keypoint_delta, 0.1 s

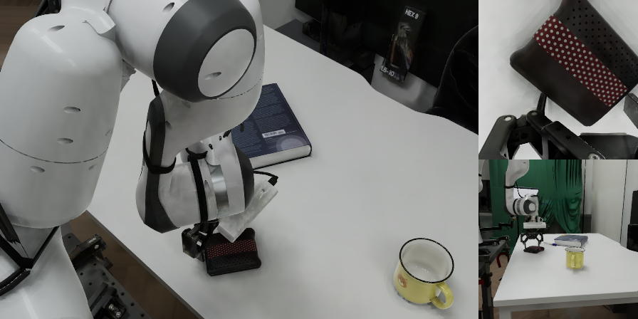R -56 927 649, 2 100 -2, -59 -1 -81, 80. Camera 938, 0 72 69, 100 0 0

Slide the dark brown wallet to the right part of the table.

R522501479500500506495500498
